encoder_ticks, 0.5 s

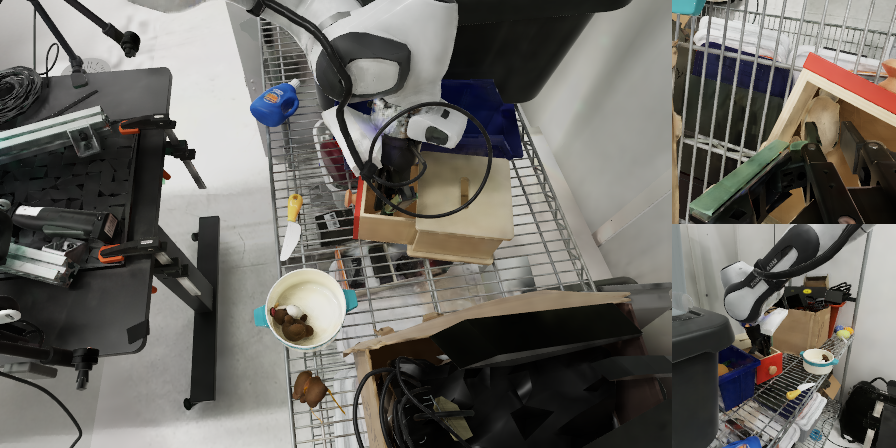R joints 1 65 -3 -60 -18 119 -6, 741 -76 65, -10 -30 -95, -27 92 -27, 22. Camera 640 -427 713, 2 45 -89, 100 -7 -1
2061,2792,2013,1361,1848,3402,1983,22

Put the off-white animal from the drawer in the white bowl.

2062,2829,2009,1412,1848,3385,1984,22
